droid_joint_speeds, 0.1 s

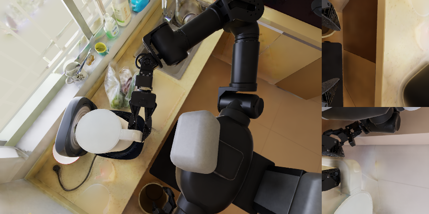R joints 44 -127 -65 -125 -96 4 48, 262 67 489, -34 87 -37, 92 39 9, 21. L joints 93 6 19 -146 20 13 -13, 69 284 19, 60 -14 -79, -7 -99 13, 92. Camera 176 61 1050, 13 -22 -97, -86 -50 0

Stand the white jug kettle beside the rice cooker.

[0.02, -0.91, 0.02, 0.14, -0.42, -0.33, -0.61, 1.00, 0.00, 0.00, 0.00, 0.00, 0.00, 0.00, 0.00, 0.00]
